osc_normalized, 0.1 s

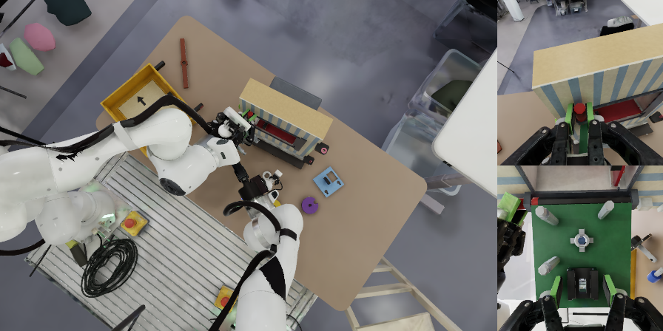R 470 49 189, 41 91 0, 1 0 -100, 57. L 591 61 295, 87 -5 -49, -5 -100 1, 16. Camera 361 -111 1267, 11 8 -99, 59 -81 0

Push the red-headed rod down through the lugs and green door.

[0.000, 0.000, 0.000, 0.000, 0.000, 0.000, -0.41, 0.003, 0.003, -0.004, -0.003, 0.000, 0.005, 0.31]
